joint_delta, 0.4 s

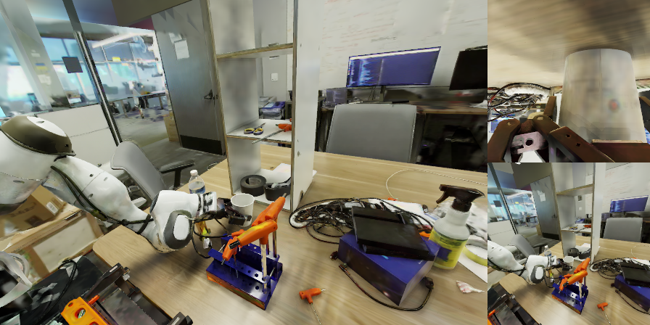R joints 68 91 -40 -110 57 204 43, 639 44 44, 76 -43 -50, 49 87 0, 76. Camera 134 -344 553, 73 54 -42, 56 -82 -8

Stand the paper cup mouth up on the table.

R517518494497524500502499
